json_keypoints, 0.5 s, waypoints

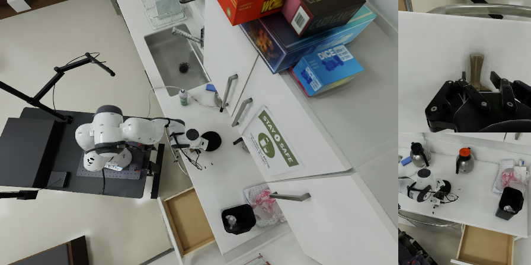R 532 101 35, 2 2 -100, -51 86 1, 60. Camera 576 -192 1296, -2 31 -95, 100 6 0
{"arm": {"points": [530.4, 98.4, 154.5, 552.7, 66.0, 34.2, 512.0, 135.4, 34.8]}}

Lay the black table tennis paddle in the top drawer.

{"arm": {"points": [539.1, 101.5, 132.0, 562.9, 69.3, 12.0, 522.6, 138.7, 12.2]}}
